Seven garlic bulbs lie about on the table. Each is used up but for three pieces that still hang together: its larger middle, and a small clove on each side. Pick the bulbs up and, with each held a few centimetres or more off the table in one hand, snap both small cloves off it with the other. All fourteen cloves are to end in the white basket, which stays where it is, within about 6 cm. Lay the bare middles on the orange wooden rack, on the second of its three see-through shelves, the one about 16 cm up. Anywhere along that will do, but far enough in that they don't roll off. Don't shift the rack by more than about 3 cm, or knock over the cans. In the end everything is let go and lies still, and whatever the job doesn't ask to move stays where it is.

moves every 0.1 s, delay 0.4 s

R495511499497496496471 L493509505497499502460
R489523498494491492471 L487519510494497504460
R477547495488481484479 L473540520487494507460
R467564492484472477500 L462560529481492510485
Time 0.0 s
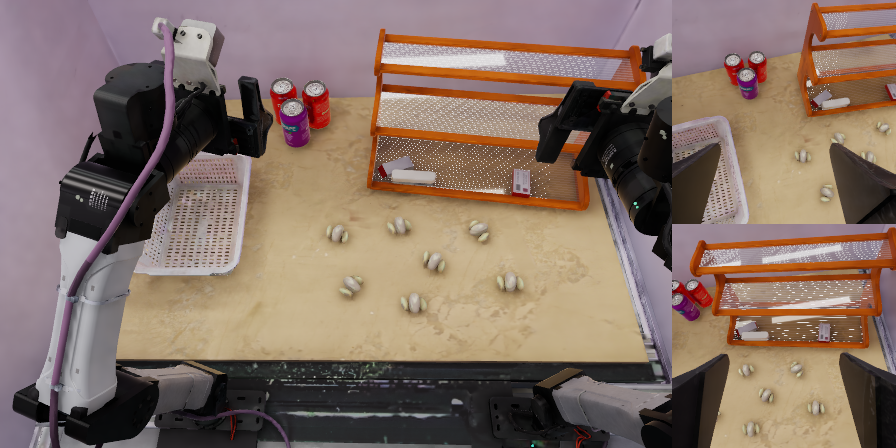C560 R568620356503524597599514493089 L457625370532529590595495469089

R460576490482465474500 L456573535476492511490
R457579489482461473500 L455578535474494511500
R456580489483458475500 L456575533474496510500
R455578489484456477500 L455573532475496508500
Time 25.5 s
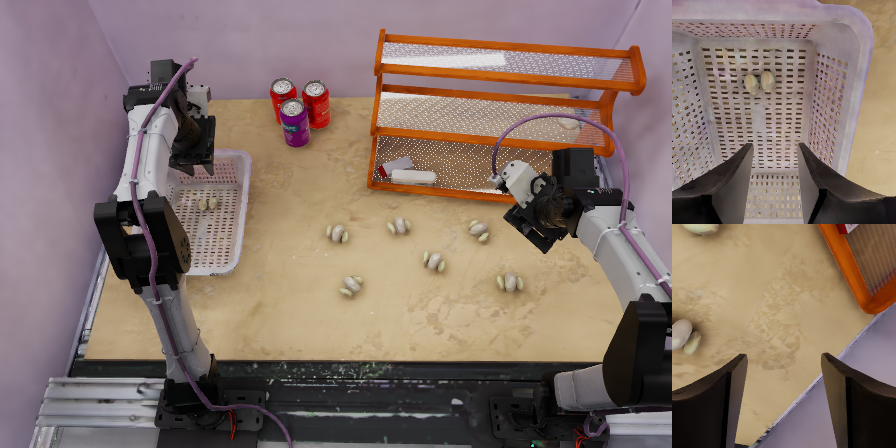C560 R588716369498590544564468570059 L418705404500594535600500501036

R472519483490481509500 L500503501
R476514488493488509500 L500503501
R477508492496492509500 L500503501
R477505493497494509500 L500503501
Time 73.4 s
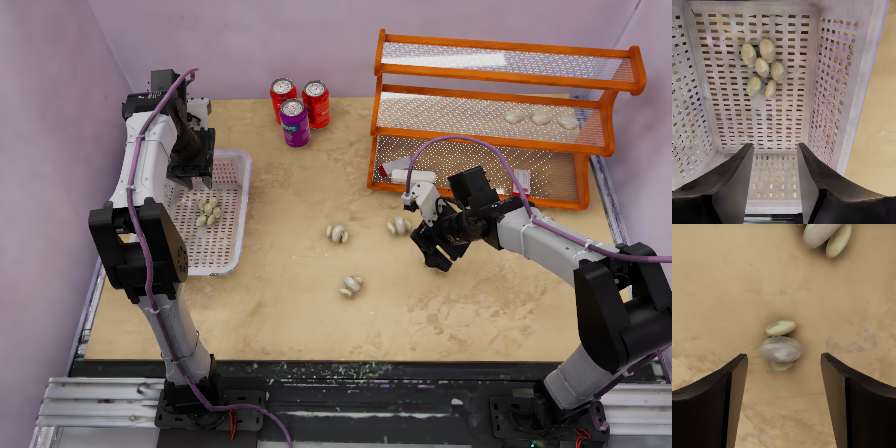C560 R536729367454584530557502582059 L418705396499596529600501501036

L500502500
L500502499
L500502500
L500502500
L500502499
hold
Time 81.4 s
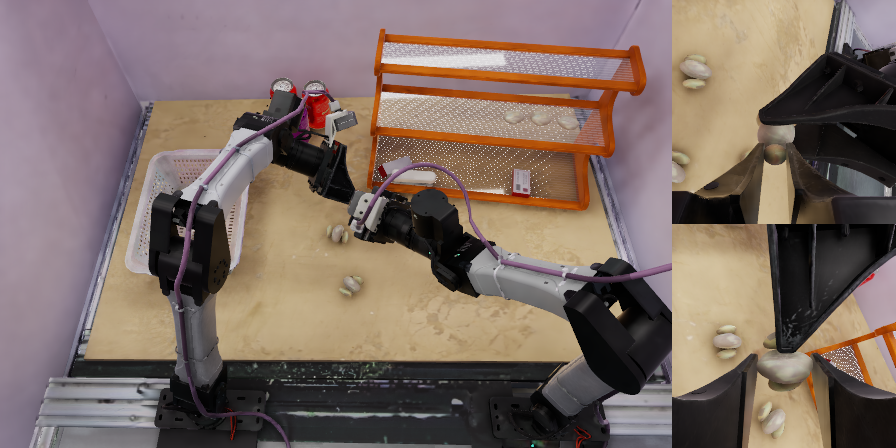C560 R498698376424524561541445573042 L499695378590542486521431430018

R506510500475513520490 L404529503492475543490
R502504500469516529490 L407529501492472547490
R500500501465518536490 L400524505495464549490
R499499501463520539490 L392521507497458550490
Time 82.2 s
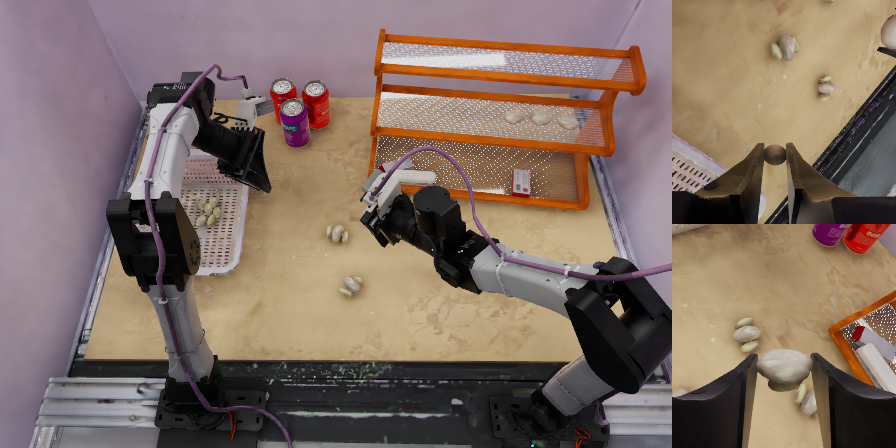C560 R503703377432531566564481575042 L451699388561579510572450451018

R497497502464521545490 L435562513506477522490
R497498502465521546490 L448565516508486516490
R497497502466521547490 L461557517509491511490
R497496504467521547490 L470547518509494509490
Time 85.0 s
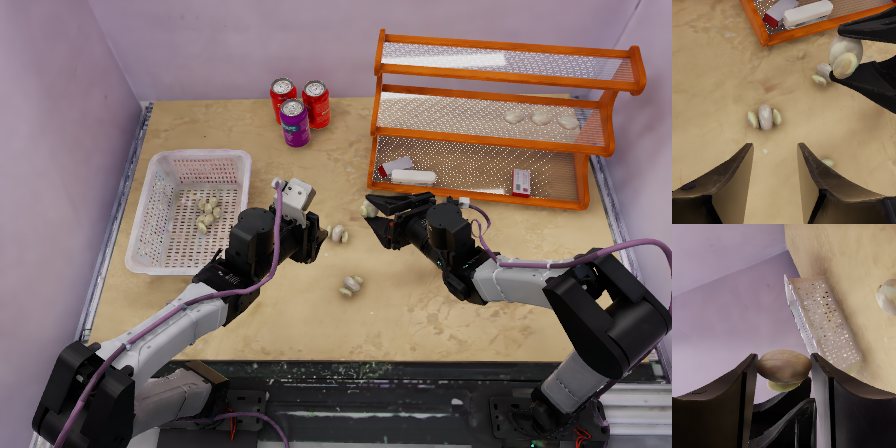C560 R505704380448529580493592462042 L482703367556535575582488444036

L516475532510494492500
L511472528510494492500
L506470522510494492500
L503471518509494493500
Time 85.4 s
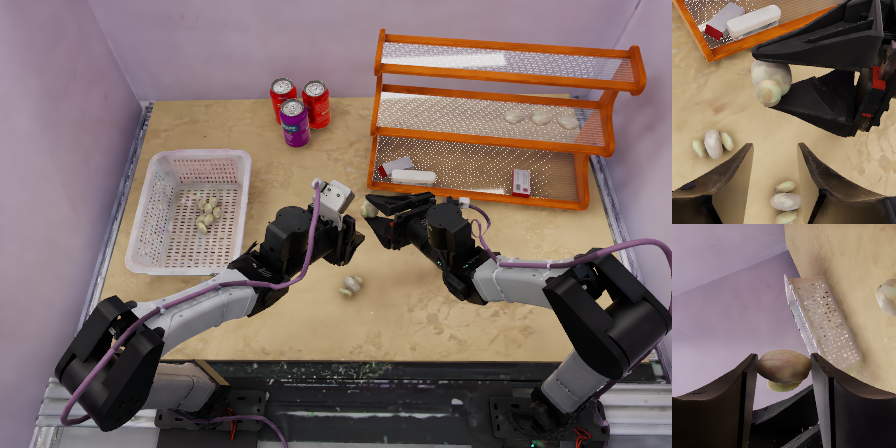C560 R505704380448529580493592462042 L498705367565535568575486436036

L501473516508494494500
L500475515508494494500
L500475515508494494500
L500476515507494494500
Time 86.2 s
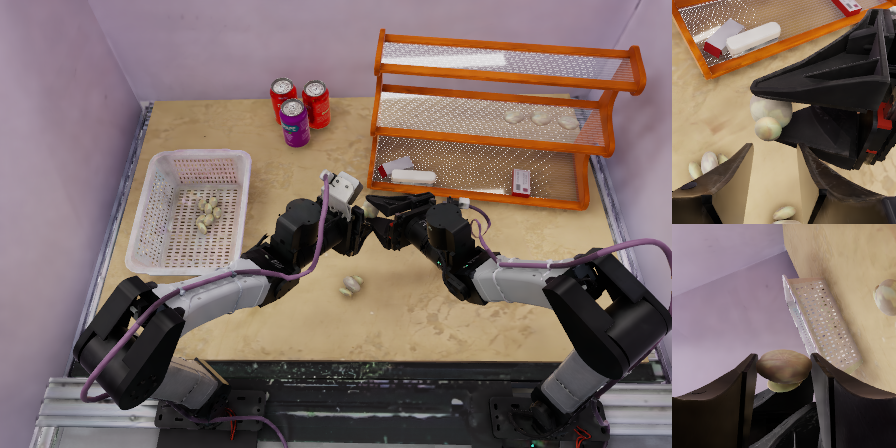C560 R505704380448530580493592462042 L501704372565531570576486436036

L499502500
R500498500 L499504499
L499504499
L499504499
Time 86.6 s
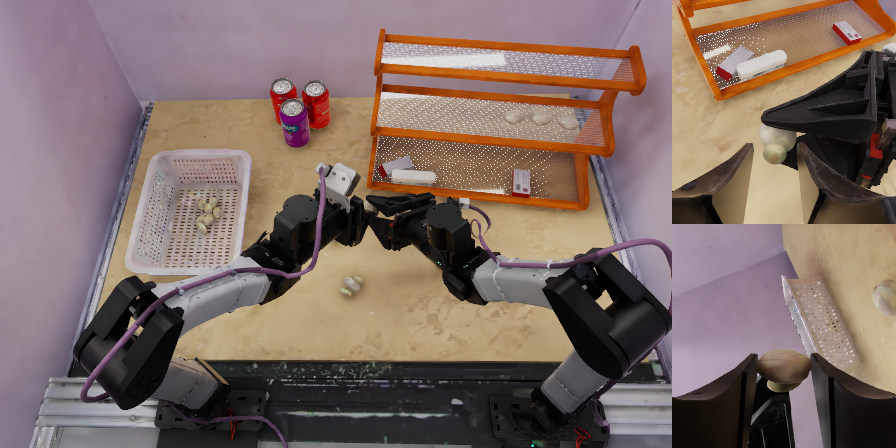C560 R505704380448530580493592461042 L502698375563524574577486438036

L499504499
L499504499
L499504499
L500504499
L500503499
L500505498
L500507498
L499507498
L499508499
L499507498
L499506498
L498505498
L498505498
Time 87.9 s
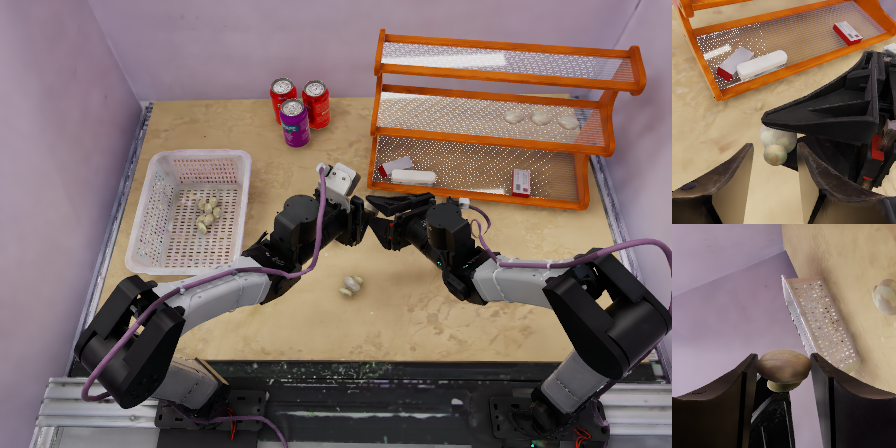C560 R505704380448530580493592461042 L502699375563524574577486438036

L499505498500500500464
L499505498500499500464
L499505498499499500477
L499505498499500501483
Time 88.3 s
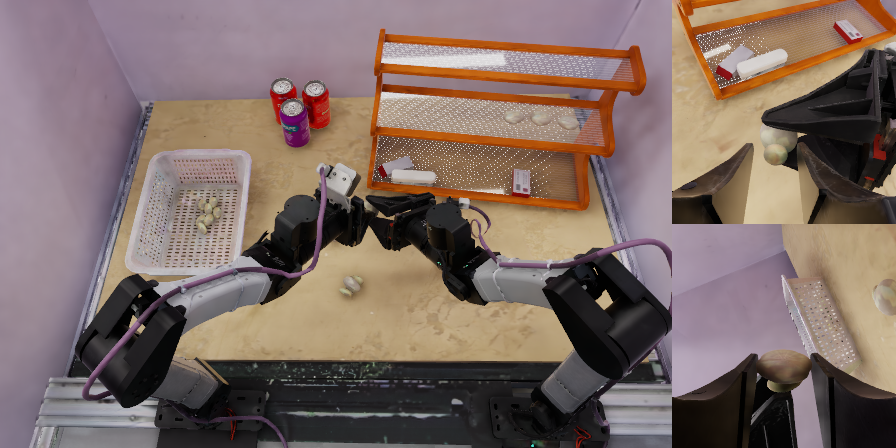C560 R505704380448530580493592461042 L502699375563524574578486438036

L499505498499500501483
L499505498499500501483
L496503495
L492502493
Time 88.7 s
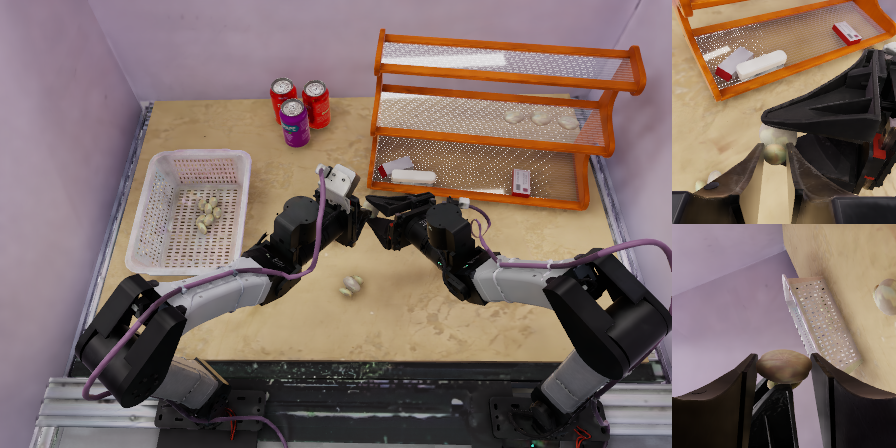C560 R505704380448530580494592462042 L502699375563523574577486438018

L484500486
L477497479
R502499503 L468493471
R507500508500504500490 L462491465
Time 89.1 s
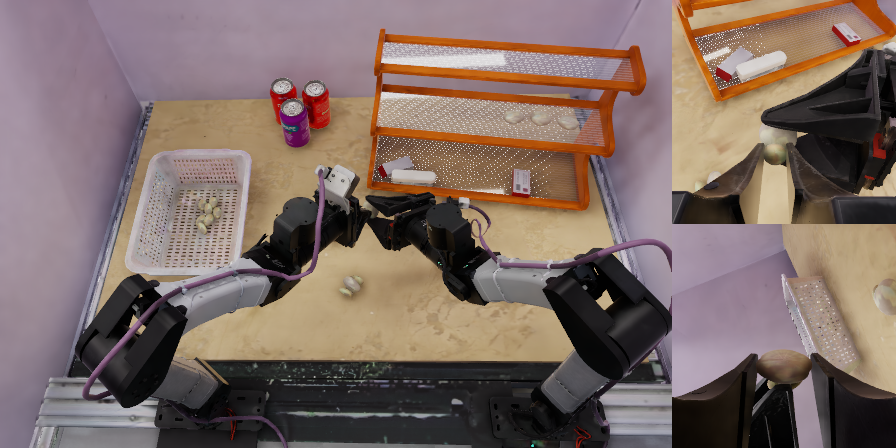C560 R505704380447530580494592462042 L502699375563523574577485438018

R514504514500508498490 L451493467495498505490
R523509522499513496490 L442497472492496508490
R534508528505514488490 L430506495483488515490
R525504516510505481490 L427518512475485521490
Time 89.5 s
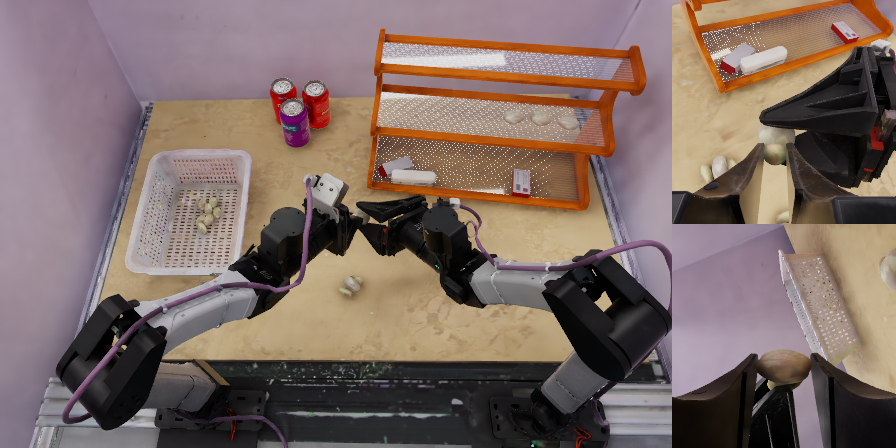C560 R499702374439527574495592462042 L497697369563521574577485438018

R531497515517500467490 L423525527466482525490
R542489521524499456490 L421520532463481525490
R549482525526499447490 L420520530460482522490
R549478528527498442490 L419519526459483520490
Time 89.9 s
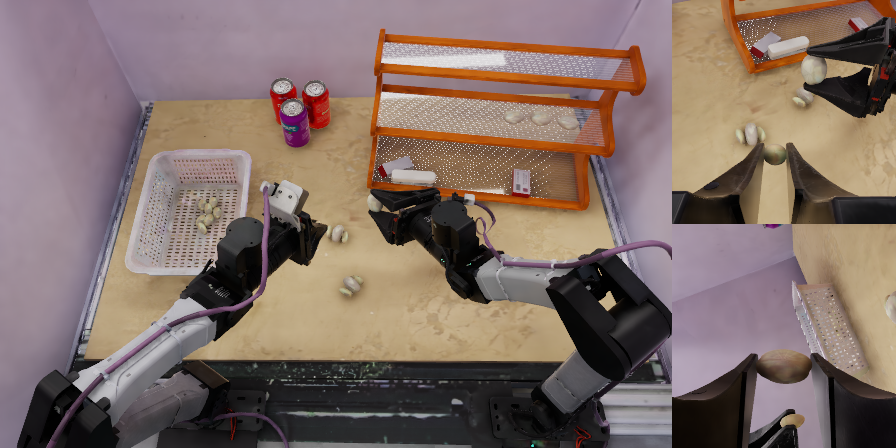C560 R509702383451527583493594466042 L478693365554528579584486447018

R547480528523498438490 L419516525458484516490
R548483528520499435490 L418515523457484513490
R549486528516500433490 L425523517460486509490
R550485529513501433490 L431529509464488506490
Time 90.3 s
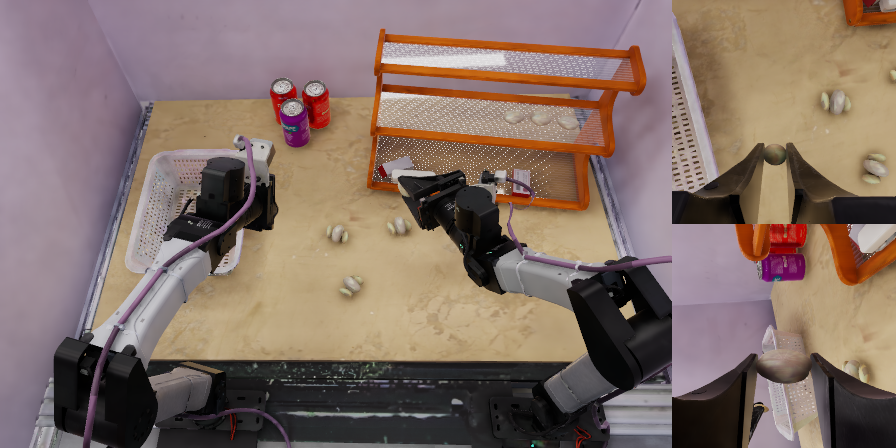C560 R526700391468525591527595483042 L453700379524564573596492475018

R549484532509501434490 L449549496474493504490
R549485534506502435490 L463561491483498502490
R536495542501501447490 L476562489491501501490
R525506548498499458490 L483559496497502501490
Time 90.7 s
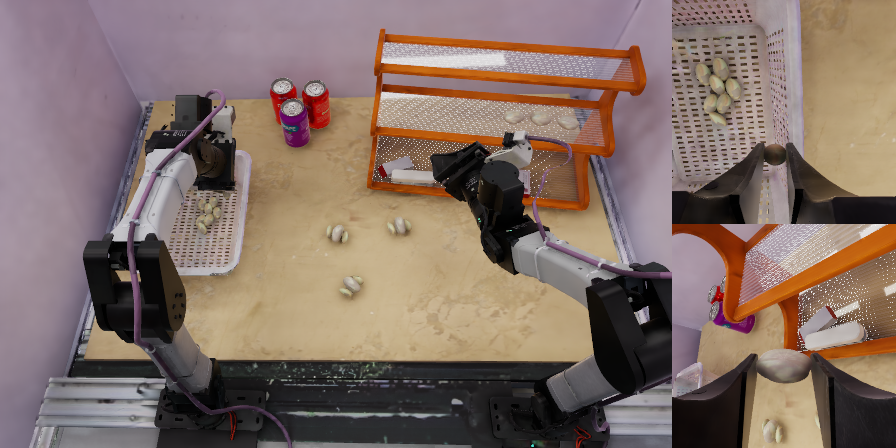C560 R544694401487520597575566496042 L429707394504589546600497496018

R510513556496496473490 L488542505
R501515559496494484490 L491527509503502501490
R495514556497493491490 L493509510504502500519
R490513552498491495490 L494501507504502500519
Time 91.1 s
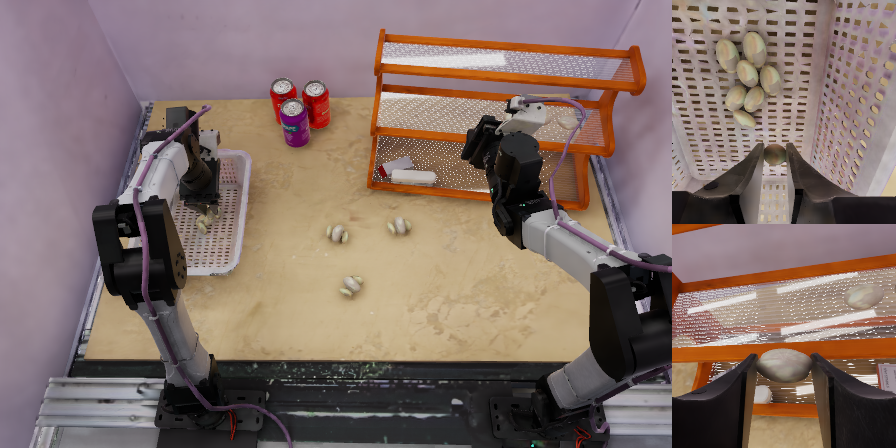C560 R561687413505514599598519492042 L418727391500596526600499502018

R485515538498490497490 L497489502502501500518
R481517526498489498490 L500478498
R479515514498489499490 L505451495
R477510509499489499490 L511424495
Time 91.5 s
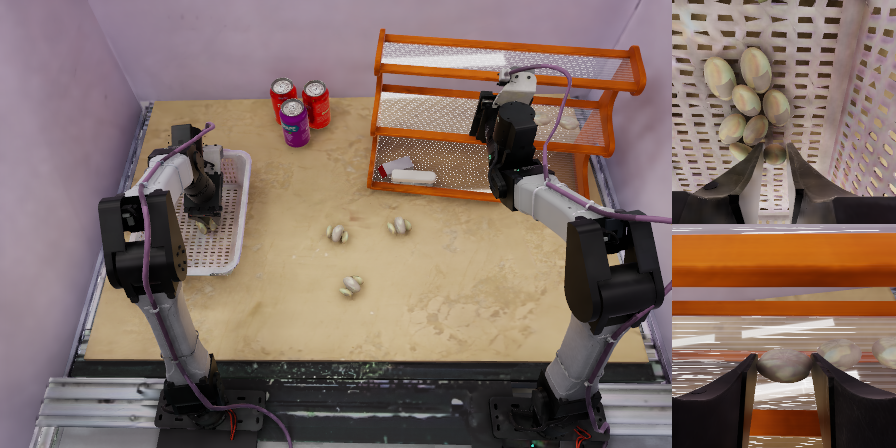C560 R569690431512515598599502487042 L417736392500596528600500501026

R478503507500490499514 L513405497
R478500507501490499511 L516400495
R478498502501490500510 L513426487
R477498498501490500500 L508454481496499499500
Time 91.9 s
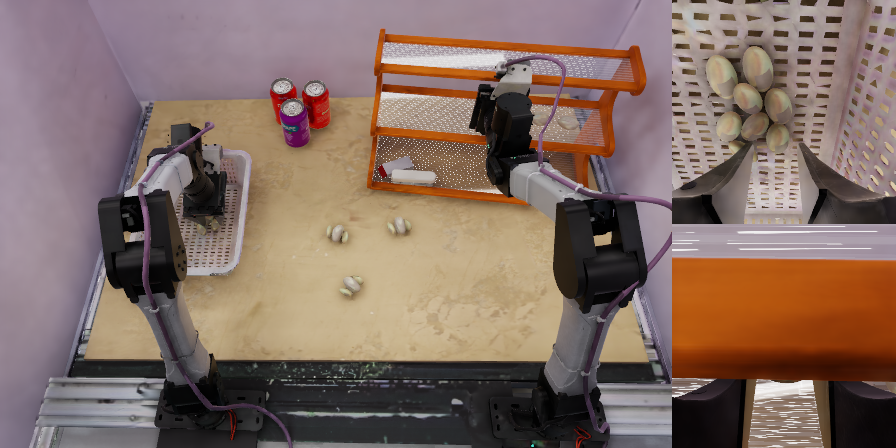C560 R570695438512517598599500487042 L417734392500597526600500501036

R476496478500491500500 L503477479494499499500
R475493459500492500500 L501484483495499500500
R471489435500492499500 L501483490
R467477423502491499500 L500483495
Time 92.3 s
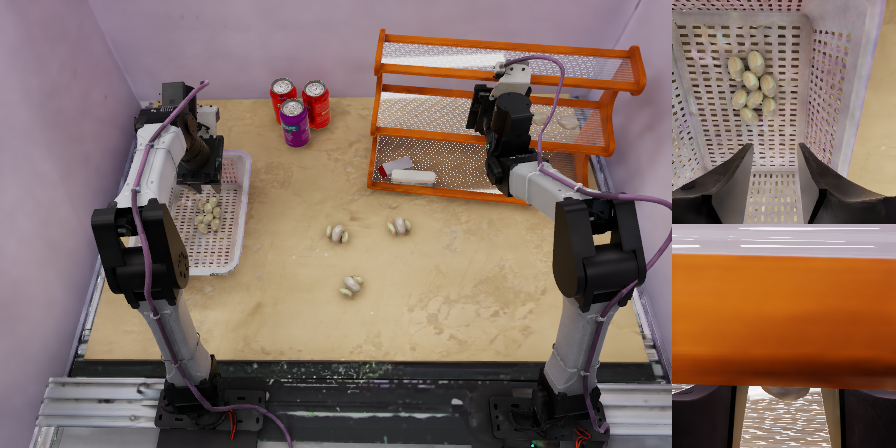C560 R570695438511517598599500489052 L421711396500595533600500500036

R459483430495485491507 L501483497
R455496443487479483507 L501482498
R452520460476470472506 L501485498
R447547465465462464500 L501490497
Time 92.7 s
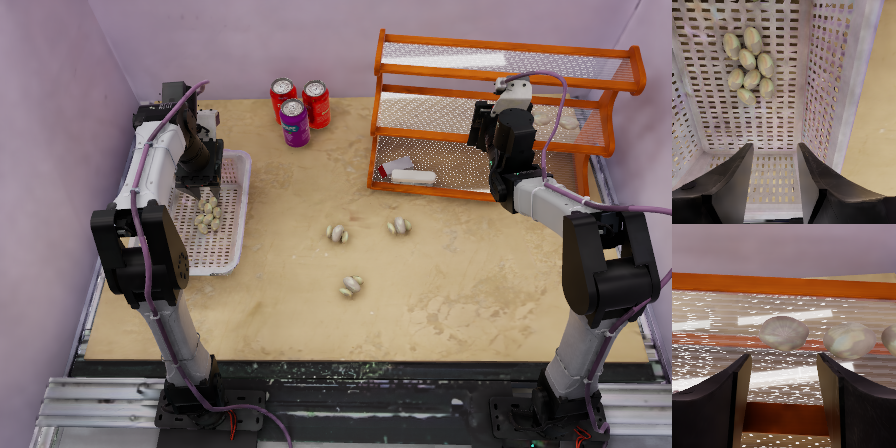C560 R568697426509521597600499491052 L421710392500596527600500500036

R442556467461454461500 L501494496
R439556467460448463500 L500494498
R438561462459444466500 L500495500
R440565457458442469500 L500496501
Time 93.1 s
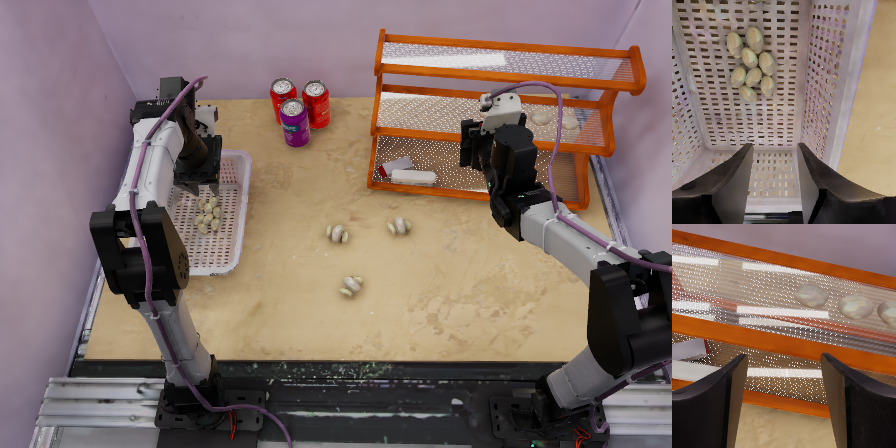C560 R559691410499527596599485505059 L421707392499596527600500501036

R441564452459440474500 L500499502
R442560448460439479500
R442556445461439486500
R443552443461440491500
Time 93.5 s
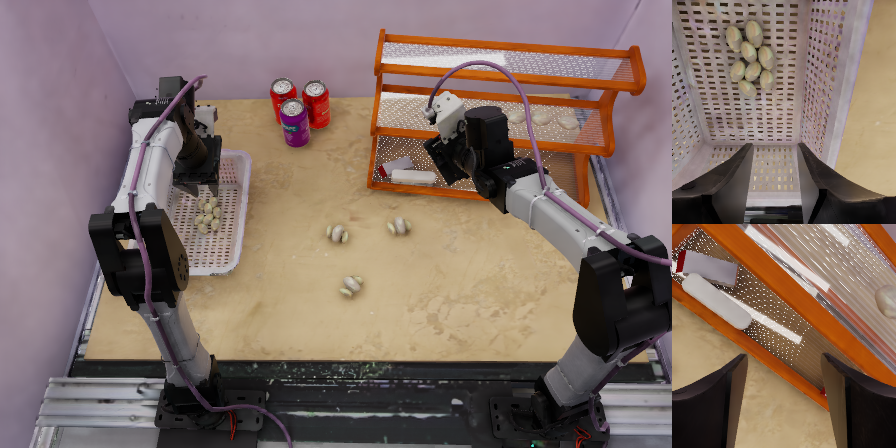C560 R546700407478559578578462550059 L421706391500596527600500501036

R450551444464447496500
R457549444467454500500
R470541448474468502500
R478531455480479503500
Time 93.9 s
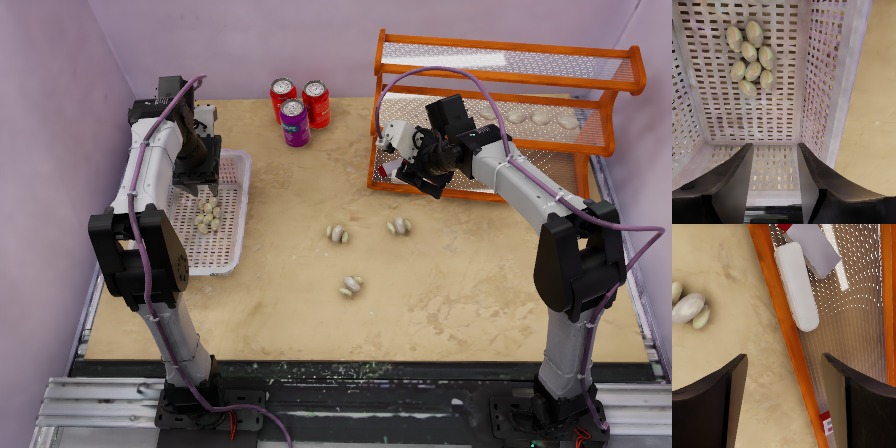C560 R532715402465584540535472589059 L421706391499596527600500501036

R482516464486487504500
R483508470489491505500
R484508471489492504500
R484508471489493504500
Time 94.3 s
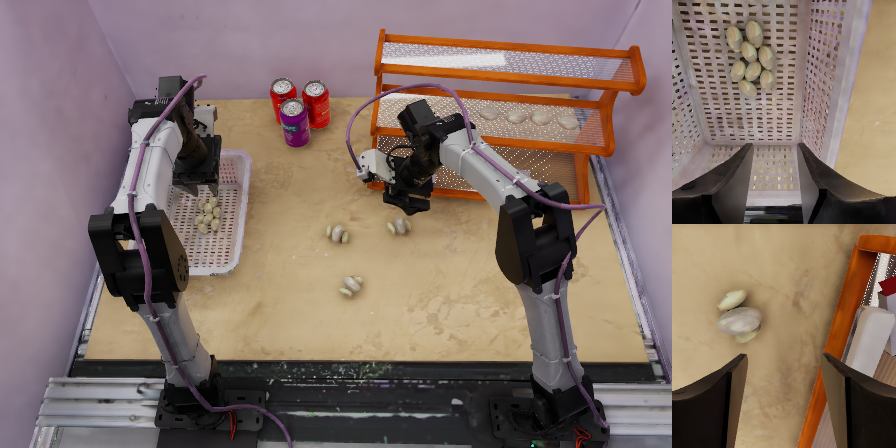C560 R523728395461592507499492600059 L421706391499596527600500501036

R484508471489494504500
R484508471489494504500
R486508473489495504500
R491507479491496503500
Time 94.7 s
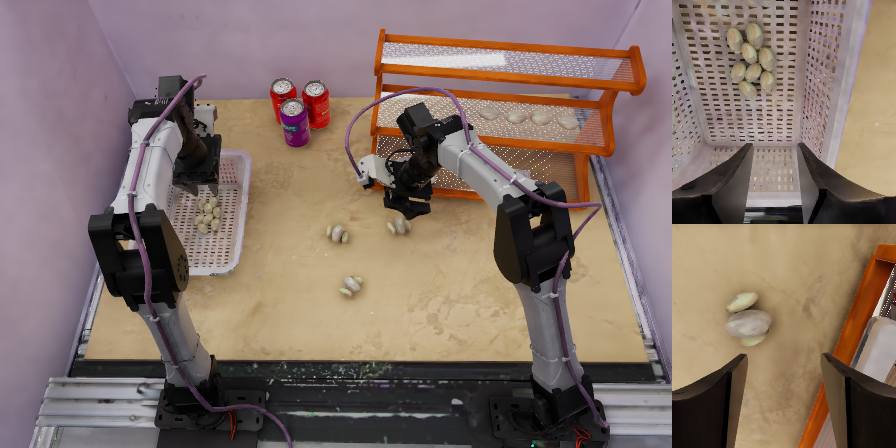C560 R523729394461592504495494600059 L421706392499596528600500501036

R496505488494498502500
R500504495497500501500
R501503499
R501501502
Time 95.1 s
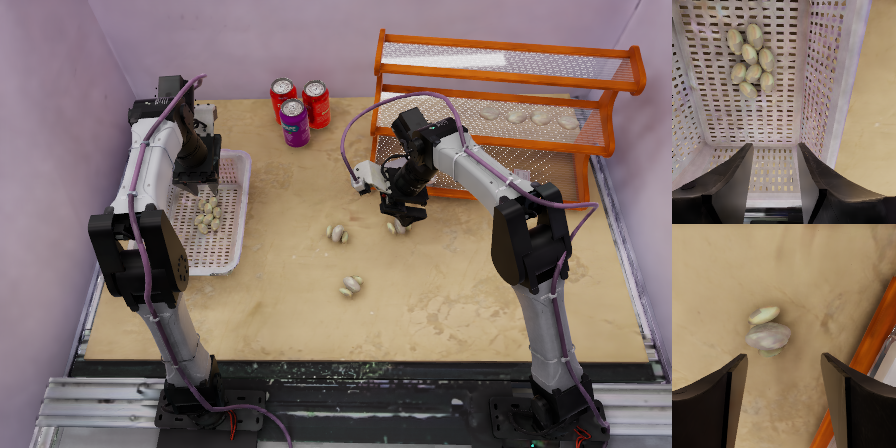C560 R520730389458591497490499600059 L421706392499596528600500501036

R501500504
R501499504
R501499504
R500499504
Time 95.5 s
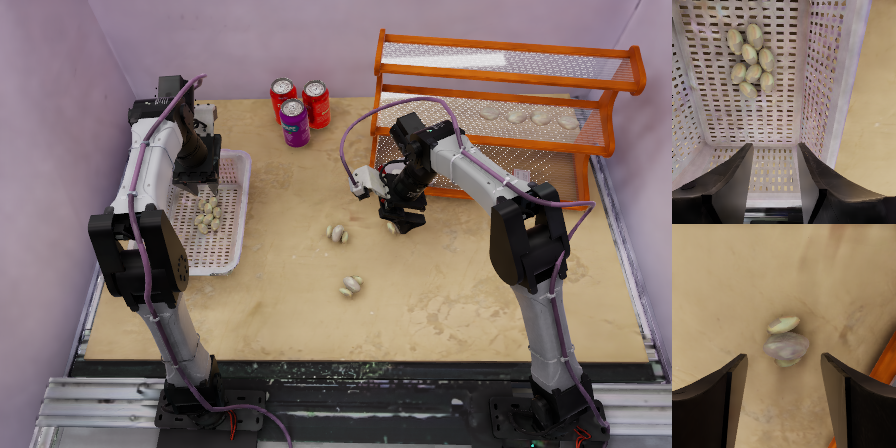C560 R519731386457590492489504599059 L421706392499596528600500501036

R500499504
R500499503
R500499503
R500499503
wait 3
R500505500500498499500
R501510500500496499500
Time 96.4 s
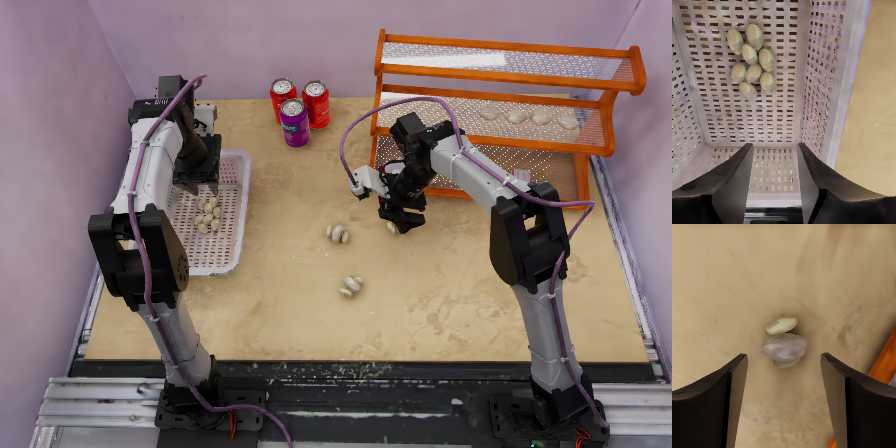C560 R519731386457590492489503599059 L421706392499596528600500501036

R501520499500493499500
R502528499501491500500
R501525498501492500500
R501520498500494500500
R499510500500496501500
R499504500501497501500
R500502499
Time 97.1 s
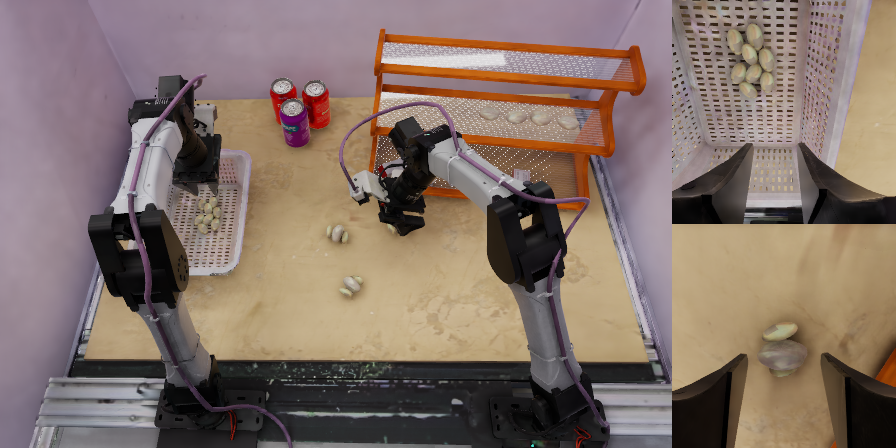C560 R519736386458590490485503599059 L421706392499596528600500501036

R500502498
R500502497
R501501497
R500500497499498500460
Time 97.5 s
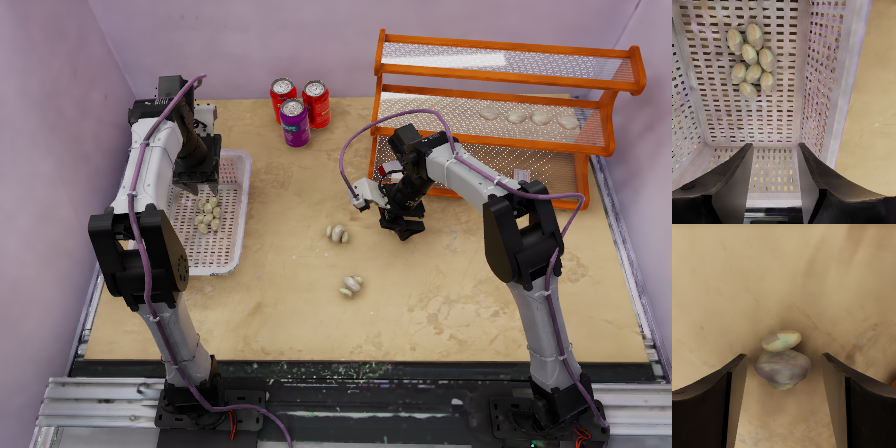C560 R519739386458590490482503598059 L421706392499596528600500501036

R500500498499499500460
R500499498499499500460
R500499498499500500460
R500499498499500500460
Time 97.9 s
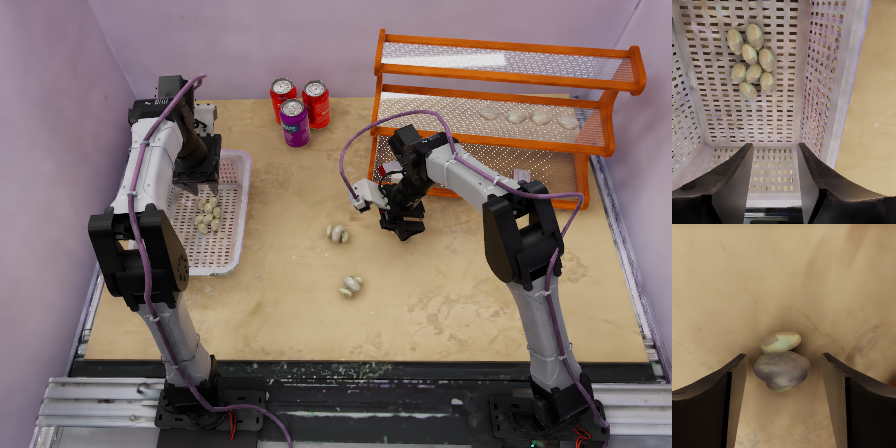C560 R519740386458590489481503598054 L421706392499596528600500501036

R500499498499500500460
hold
hold
hold
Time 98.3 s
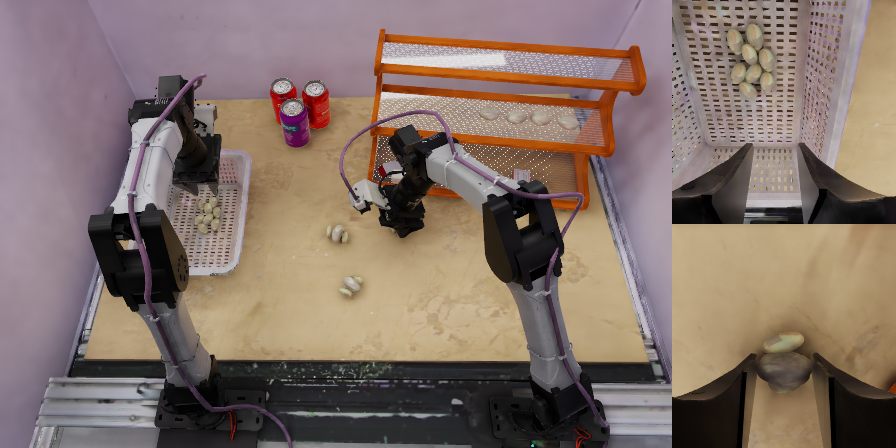C560 R519740386458590489480502598042 L421706392499596528600500501036

hold
hold
hold
hold
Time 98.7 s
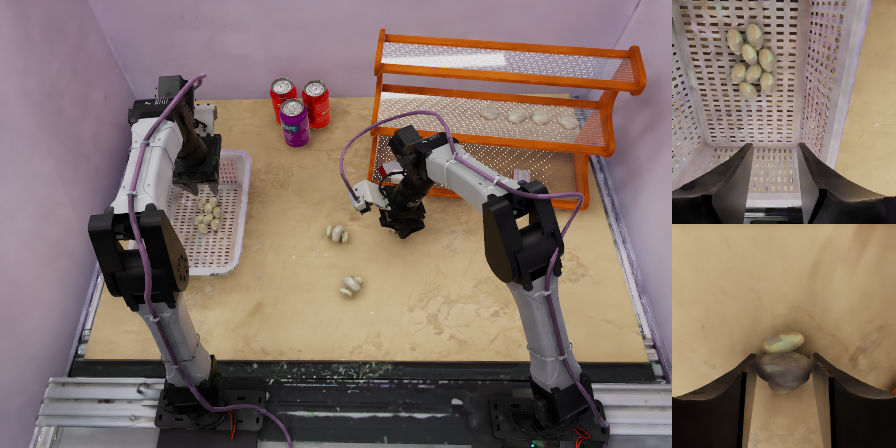C560 R519740385459590488480503598042 L421706392499596528600500501036

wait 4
R499492501 L506499499501502497500
R499484501 L512498497501504495500
R496468500505502502490 L538493493504513487500
R494455498509504503490 L562489488506521479500
R486445492521511508490 L585484482508529471500
R477434489534517514490 L597477478509534466500
R467429489544522524490 L600473478510536463500
R458425501550526533490 L601474478510537461500
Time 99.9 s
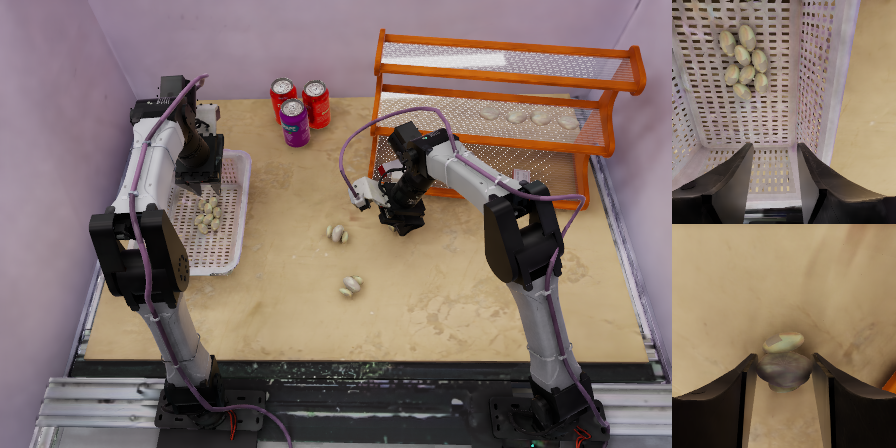C560 R519737386458590489480503598042 L425706392504596528600496497036

R456427514549529543490 L602476476509538460500
R458428520545531551490 L602475474508538459500
R464435520537527549490 L597475476508536461500
R470435516532523546490 L590478478506533463500
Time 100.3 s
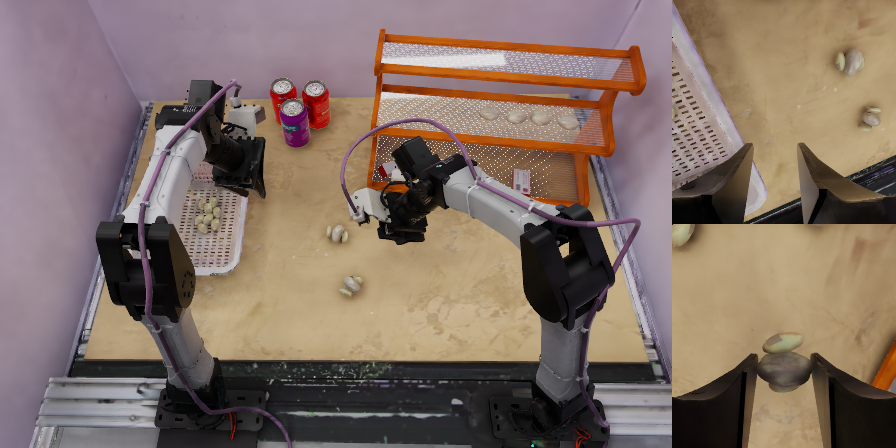C560 R515724374449585512490481598042 L451702387538588527590471468036

R477436517526518538490 L573493484503524472500
R485439518521513529490 L558506489500516481500
R493446520516510520490 L540511493499509488500
R499459515513508514490 L529510495499505491500
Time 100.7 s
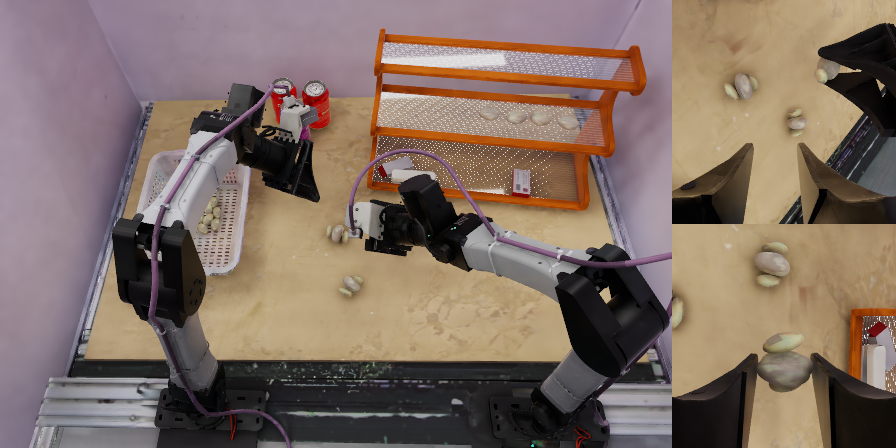C560 R506718373434560544517455587042 L480696382572568514561448440036

R502468510510507510490 L518506496498503493500
R503473508508507508490 L511505495498502494500
R503476507507506507490 L506504494497502495500
R501482505506504505490 L504504493497502495500
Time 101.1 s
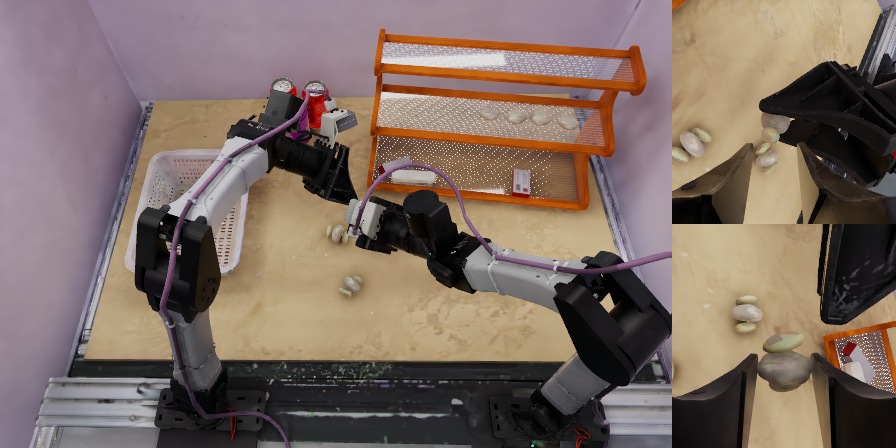C560 R500710375427539556534449579042 L498697380583556503542442430036

R499490503504502503490 L503504491496502496500
R499497501 L503504491496503496500
L503503490496503496500
R499503499 L502502491497503497500
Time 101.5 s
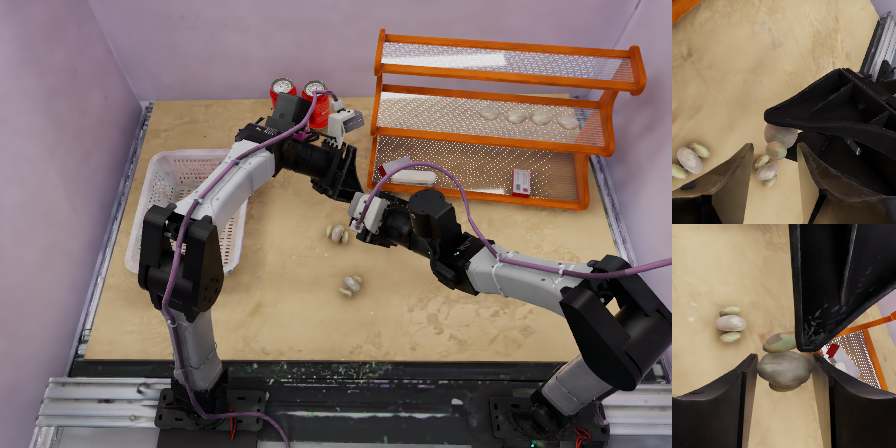C560 R501704377428532562541447574042 L501698381584554505541443429036

R499503499 L501501494498502498500
R499503499 L501499497
R499503499 L501498499
R500503499
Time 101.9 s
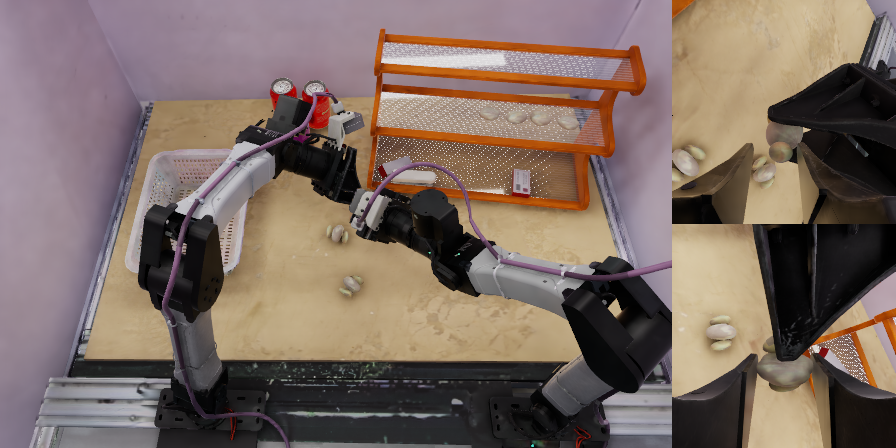C560 R501701378428528564543446572042 L501699380585553503539440430036

R500503499
R500503499
R500503499
R500503500 L499500500500500500464
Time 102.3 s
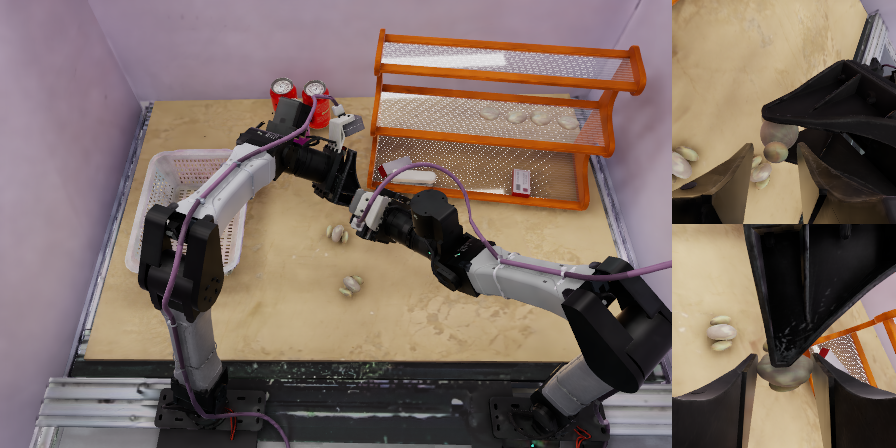C560 R501701378428528564543446572042 L501699379586551501537439431036

R500503500 L499500500500500500464
R500503500 L499500500500500500477
R500503500 L499500500500500500483
R500503500 L499500500500500500483
R500503500 L499500500500500500483
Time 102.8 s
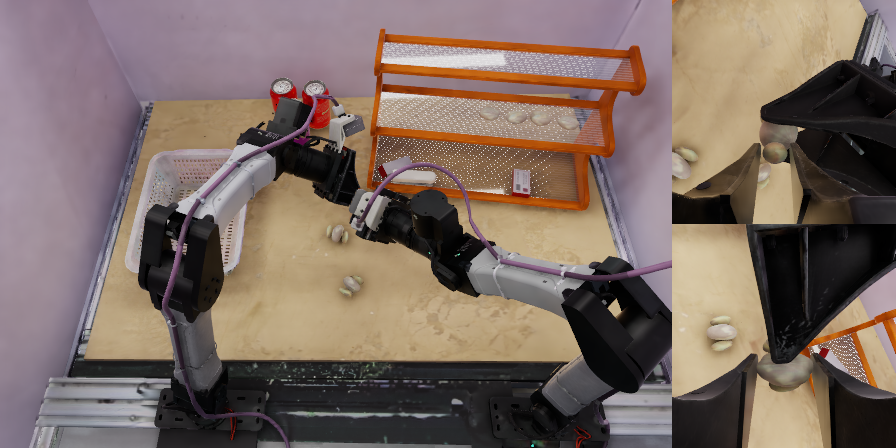C560 R501701378428528564543446572042 L502699378586551501537439430021

R500503500 L495498501
R500503500 L491496501
R500502500 L481491502
R500502500 L474485502
R501502501 L460477505
R504502503 L449470510503499501490
R508506505498503499490 L434469515504495504490
R514516505495505496490 L420475519503491508490
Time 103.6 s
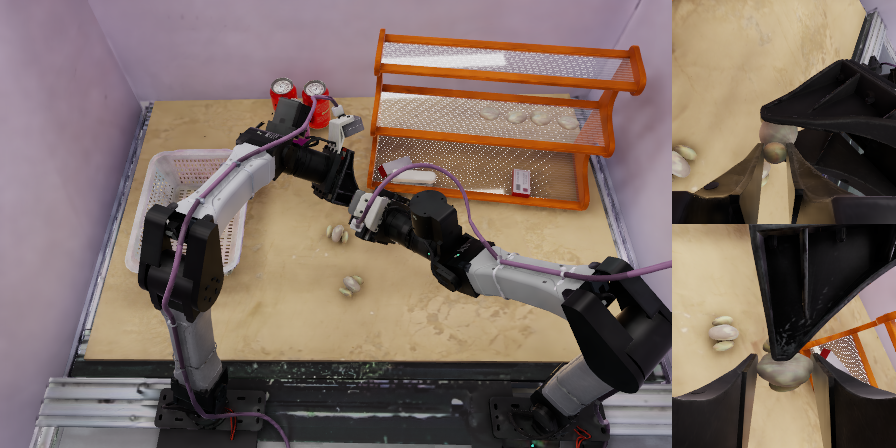C560 R500701377427528563542446573042 L501699378586551499536437431018

R520527506486510498490 L401495522501481520490
R512516504483510507490 L402511513497477529490
R505504503476513521490 L408525503492474536490
R501497503470517530490 L407525500492471539490
